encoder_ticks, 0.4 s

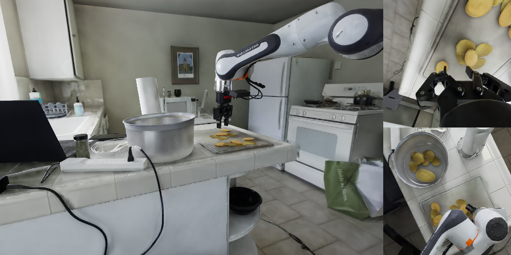R joints -10 43 3 -66 -3 112 -9, 760 -103 47, 4 0 -100, -4 100 0, 63. Camera 219 692 243, 67 -71 -21, -73 -68 -3
1937,2541,2085,1300,2017,3320,1940,63

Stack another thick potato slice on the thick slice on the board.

1952,2505,2107,1258,1983,3281,1821,63
